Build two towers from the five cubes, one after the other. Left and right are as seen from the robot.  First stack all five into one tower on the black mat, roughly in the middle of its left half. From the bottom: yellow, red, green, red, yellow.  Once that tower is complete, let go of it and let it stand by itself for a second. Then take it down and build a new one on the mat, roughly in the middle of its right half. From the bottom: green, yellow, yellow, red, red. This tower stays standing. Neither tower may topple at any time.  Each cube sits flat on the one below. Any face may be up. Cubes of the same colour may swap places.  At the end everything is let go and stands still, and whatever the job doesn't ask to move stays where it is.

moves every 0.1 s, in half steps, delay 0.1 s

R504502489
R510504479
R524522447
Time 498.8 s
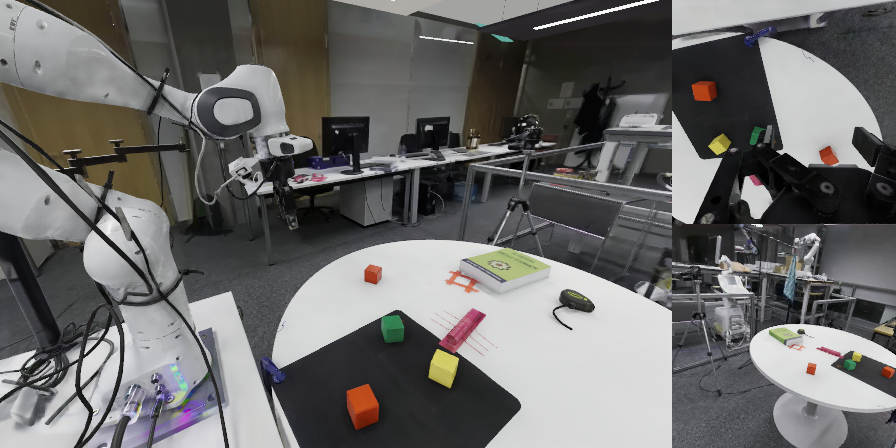C522 R470567408512599501465503593086e361486343

R539540416
R556566380
R566584357500500500500
R570596346500500502500
R570602344499500504500
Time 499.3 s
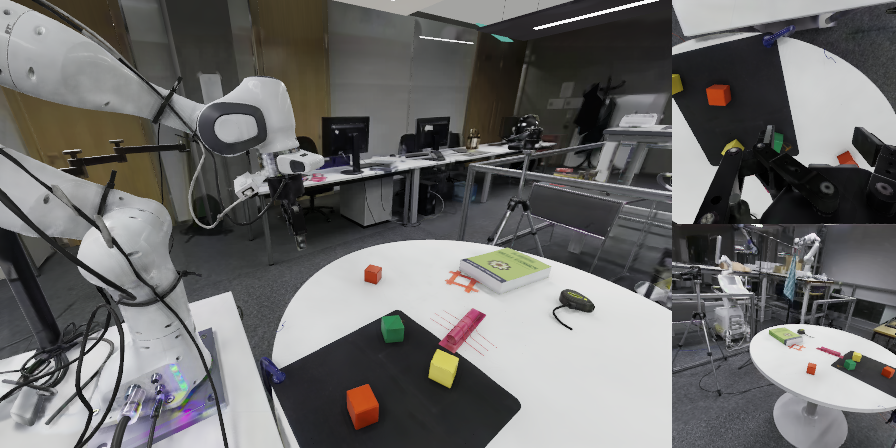C522 R479577388511599501466503594086e364484346

R572604344499500506500
R572606344499500508500
R574608343497502508500
R575608341496502510500
R580606335496502510500
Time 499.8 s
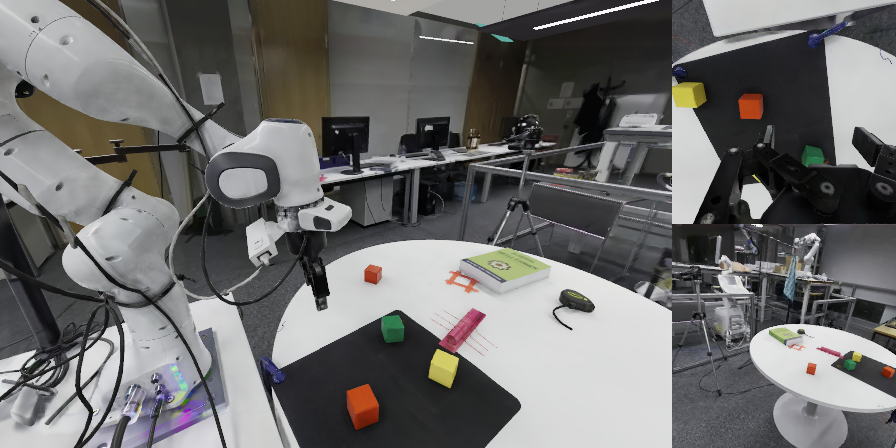C522 R490595361508600503469500595086e381476352

R584604332494500511500
R587604327494500511500
R588606325494500511500
R589604327494500509500
R593604328492500509500
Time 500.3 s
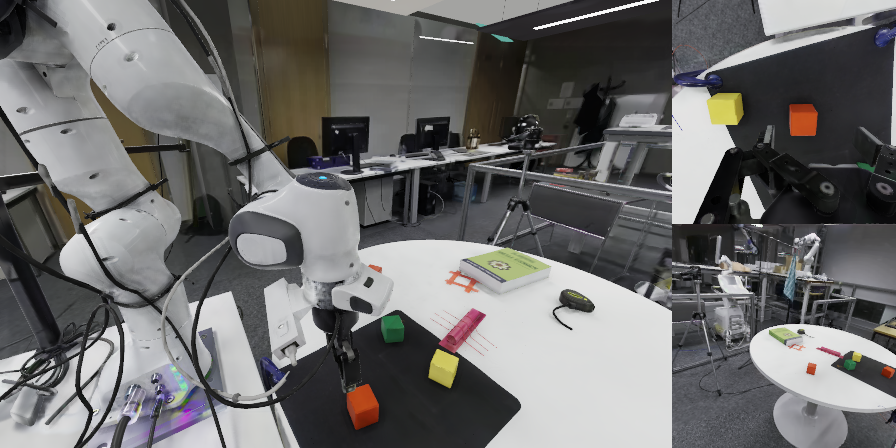C522 R502612333503600504471497596086e414472355

R587592343491498506500
R580582356491496506500
R563562387493496505500
R549542415
R535522451
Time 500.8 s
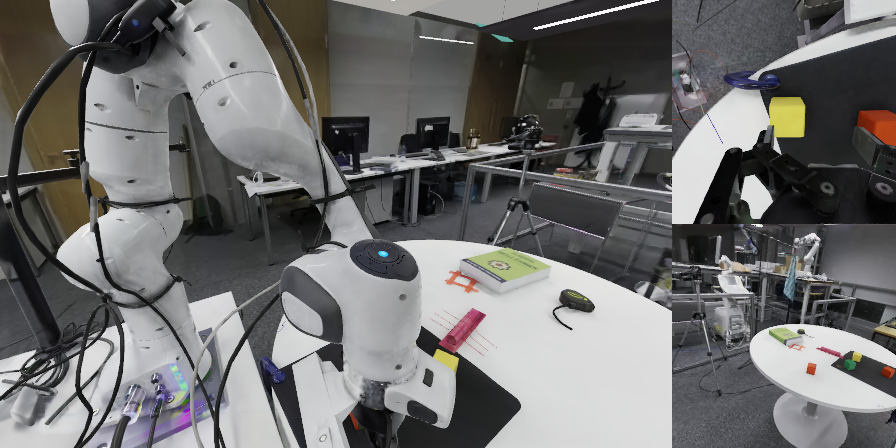C522 R513626309499600499471500596086e443479358

R524508478
R517500493
R512496500
R508494499
R506496499
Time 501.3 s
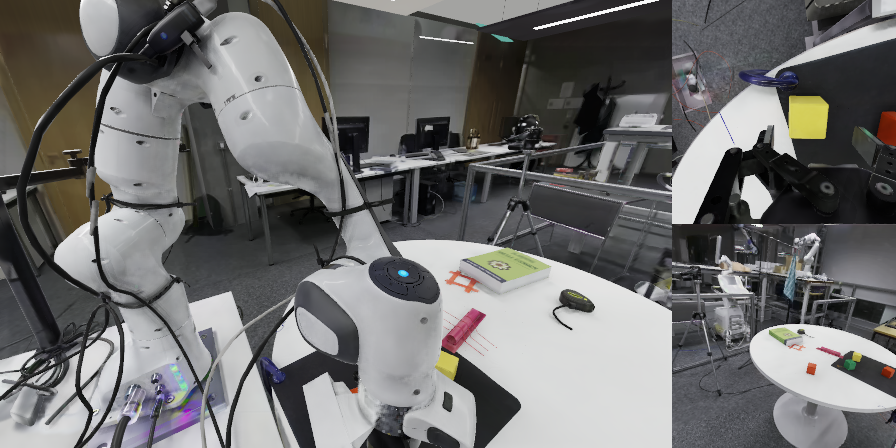C522 R515628306499600498470501596086e449482358

R504496499
hold
hold
hold
hold
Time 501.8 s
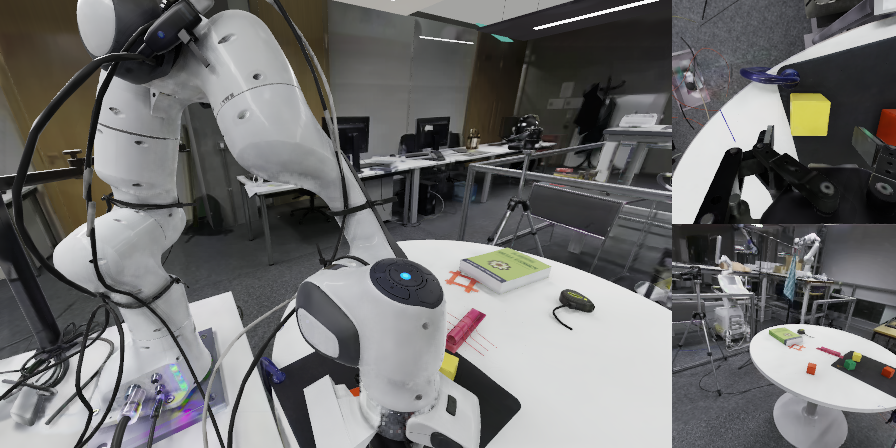C522 R516627306500600500470500595086e449482357

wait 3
R500512500
R502524502
R504550501
R505572497
R506582491
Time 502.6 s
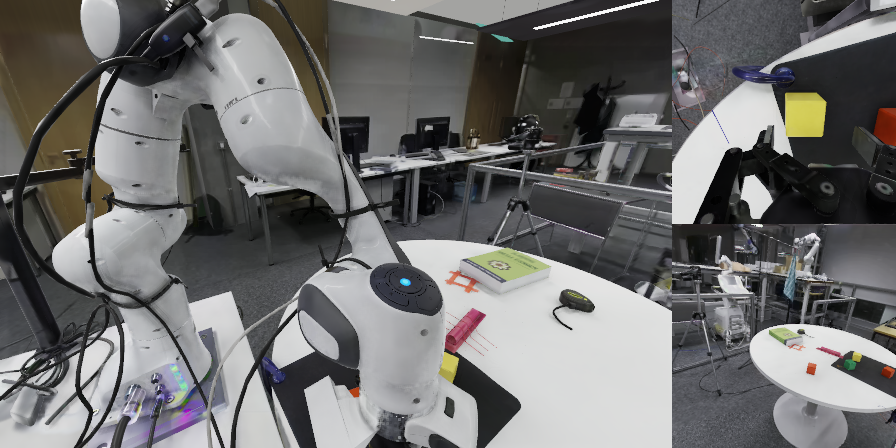C522 R516631308499600503470497595086e451484357

R507584485494498499500
R507568483494498499500
R509548483494498497500
R509528483492500497460
R509512485492500497460
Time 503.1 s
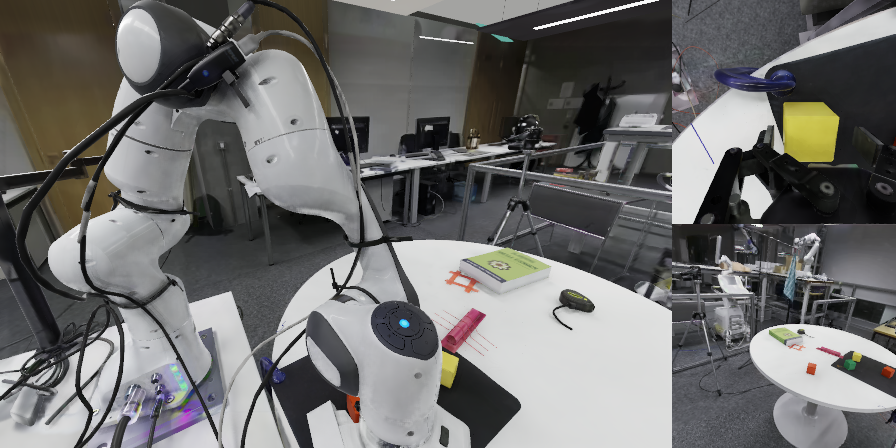C522 R516642308499600503470497595084e458489355

R508506487494500497460
R508502489494500497460
R506504489494500497460
R504504490494500497460
R499488494496500497460
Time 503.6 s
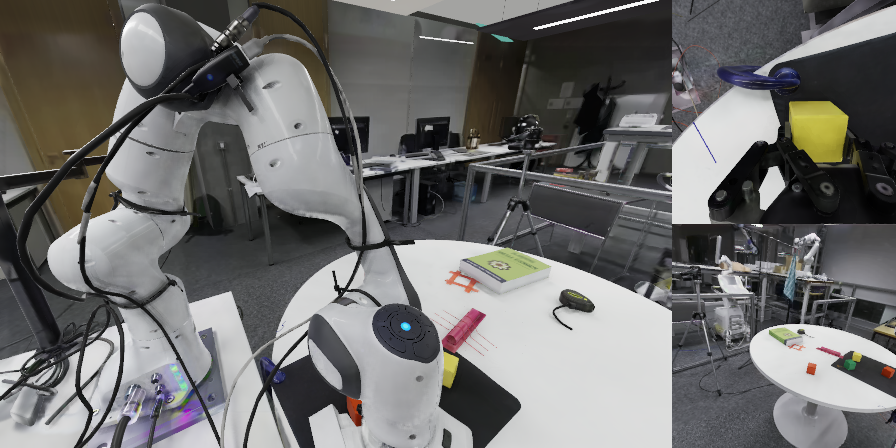C522 R517642307499600502470498595051e459490355

R494472497496500499460
R490438508498500500460
R491404517
R488378557500498500490
R479366598502496502490
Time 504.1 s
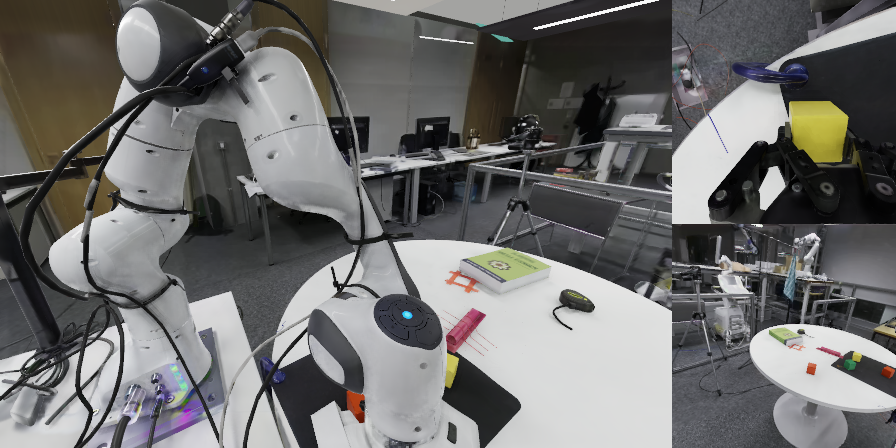C522 R519635306501600498469502595051e454486357

R470378649504492503490
R464396682506488503490
R458426702506484501490
R456450705504480503490
R454480701504480503490
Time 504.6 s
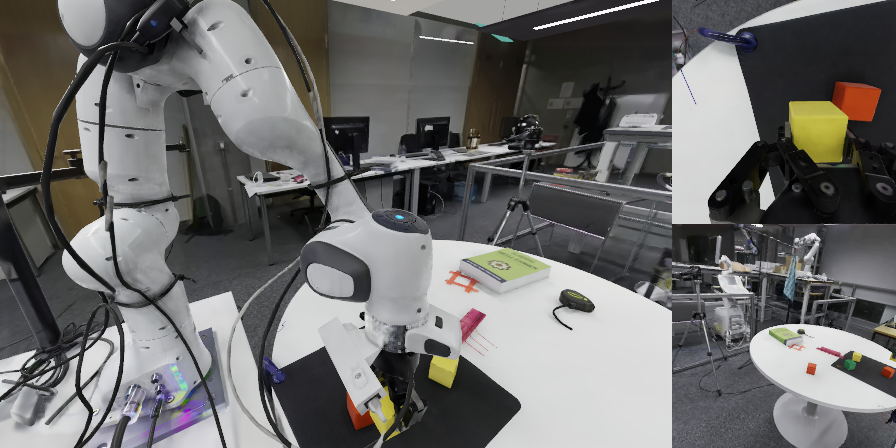C522 R520619335501600499459501591051e439477363

R457502698502480502490
R462532682500482502490
R469556665498484502490
R476580626498488500490
R484598591498494500490
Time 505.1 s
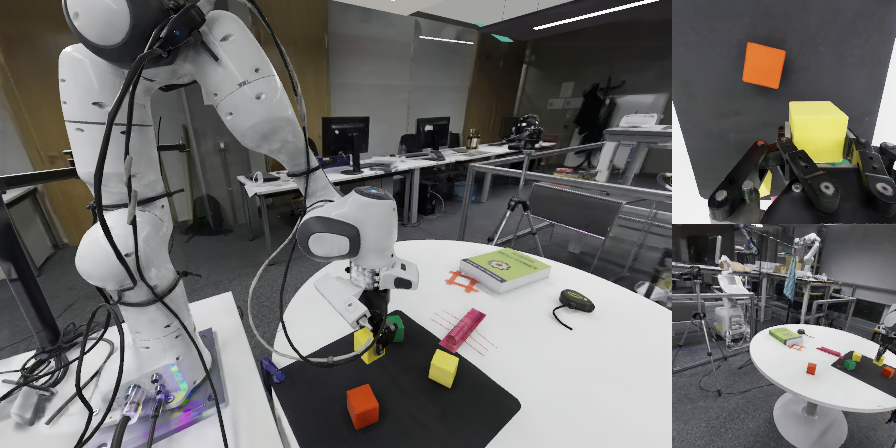C522 R515624371500600501447499585051e436476370

R490592545
R493578515
R500548500
R505522497
R507504497
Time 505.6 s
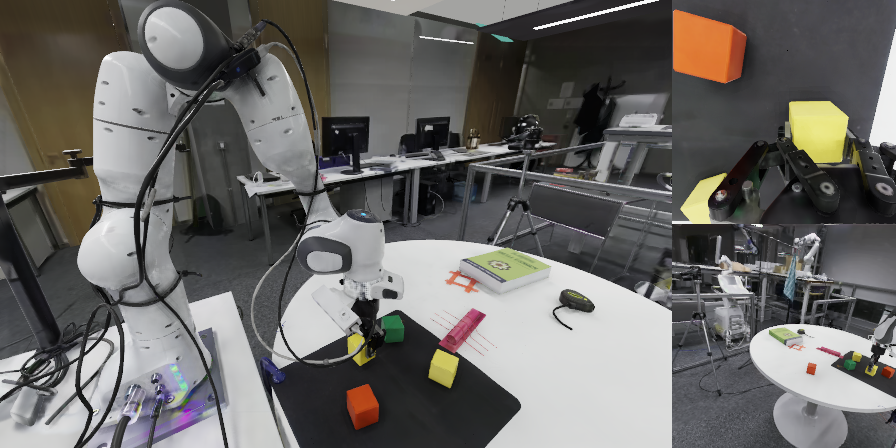C522 R513638377500600500447500585051e445481377

R506496499
R504494499
R502496500
hold
hold
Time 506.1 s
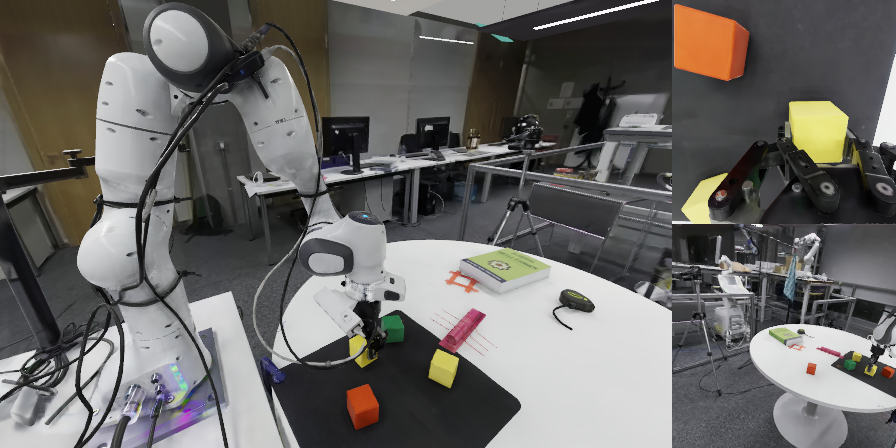C522 R514638377500600500447500585051e446481377

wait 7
R504508503
R510518504
R511528504
R514536502
R513542498
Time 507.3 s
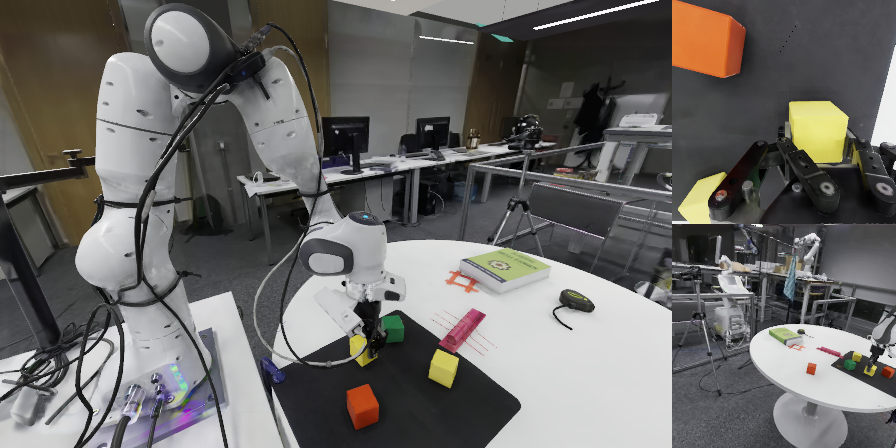C522 R515638378500600501447499585051e447482377

R511544498
R509536495
R509526495
R507518497498498502536
R507516497498500502536
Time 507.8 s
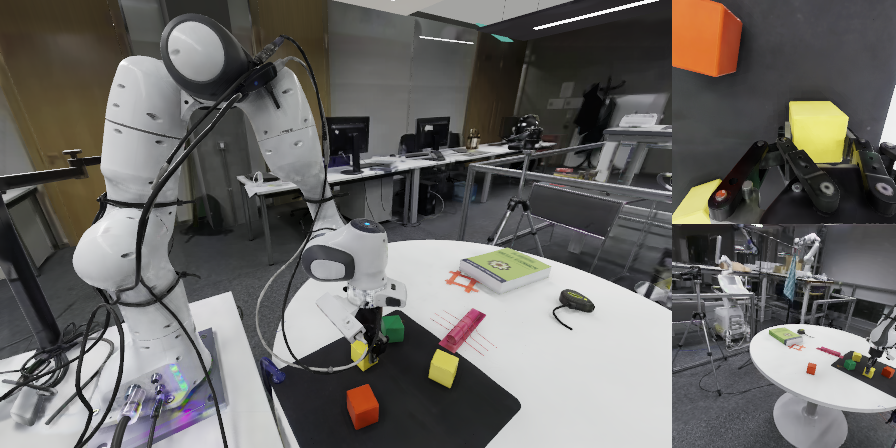C522 R515642378500600501447499585051e450484378

R505516497498500502536
R503516496498500502529
R497498495498500502520
R492476497498500500511
R493440495
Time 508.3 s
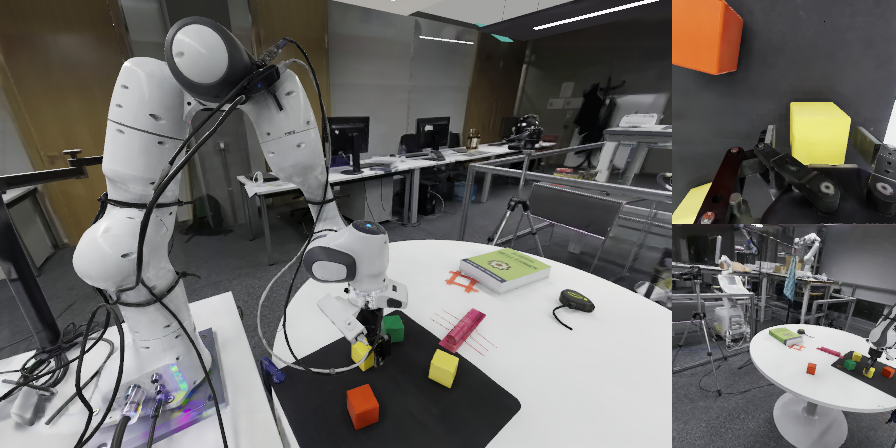C522 R516643378500600500446500584086e450484378

R491410492
R483396471500504502500
R472392450502510502500
R456412403502524502500
R446432367501536504500
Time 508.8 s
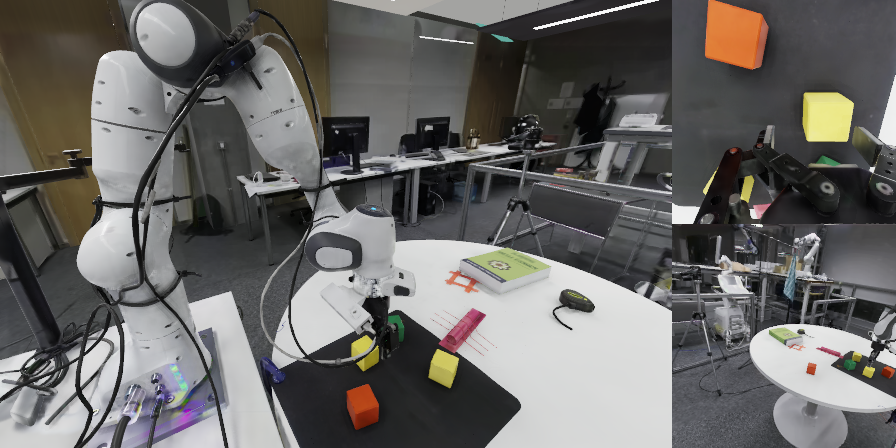C522 R519630370502600500449501586086e443479373

R442462356501538504500
R444482358501536504500
R453494398501524504500
R461500434501512504500
R472498473
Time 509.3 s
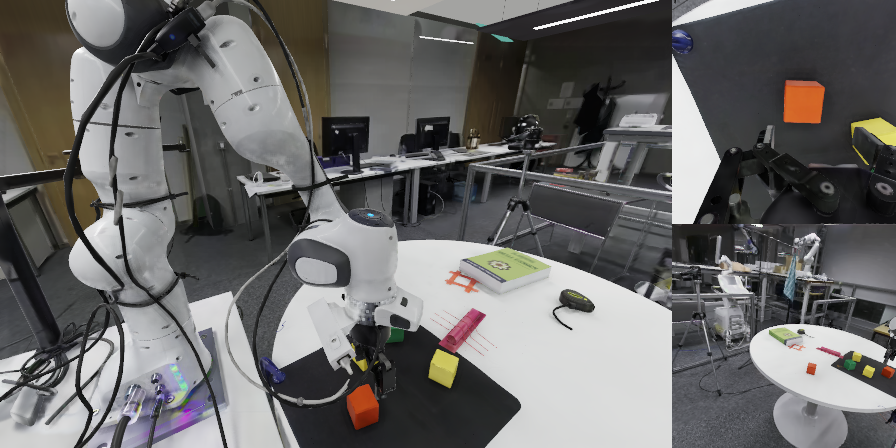C522 R513627345501600499468501595086e438476366

R478498496
R481498505
R483498505
R483498505
R483496505
R485496505
R487494506
